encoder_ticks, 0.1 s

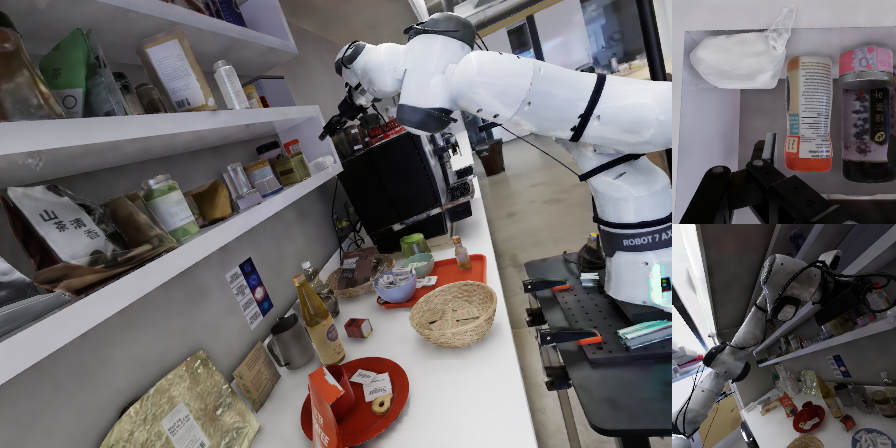R joints 21 54 -96 -89 116 109 -76, 686 -436 599, 91 -8 -40, 8 100 -1, 80. Camera 236 756 552, 40 -89 -20, -88 -31 -37
2283,2659,958,1033,3369,3284,1185,80

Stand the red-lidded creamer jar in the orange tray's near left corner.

2237,2702,1003,1123,3385,3350,1244,79
